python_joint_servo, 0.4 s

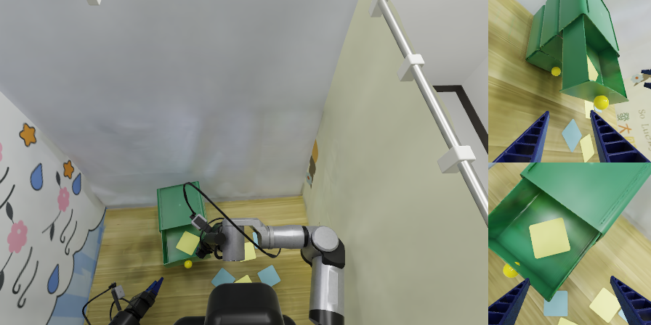R joints -87 -33 62 -107 -67 75 -47, 368 104 263, 29 43 -86, 78 -63 -5, 97. L joints 67 72 3 -134 53 -21 43, 227 292 198, 83 -35 -43, 12 -64 76, 51. Camera 67 -22 1368, 49 -2 -87, -3 -100 0
right.servo_j([-1.515, -0.570, 1.077, -1.866, -1.162, 1.311, -0.820])
right.gripper.move(0.097)
left.servo_j([1.172, 1.263, 0.053, -2.344, 0.920, -0.366, 0.751])
left.gripper.move(0.051)

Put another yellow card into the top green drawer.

right.servo_j([-1.429, -0.697, 1.090, -2.034, -1.066, 1.326, -0.674])
left.gripper.move(0.052)
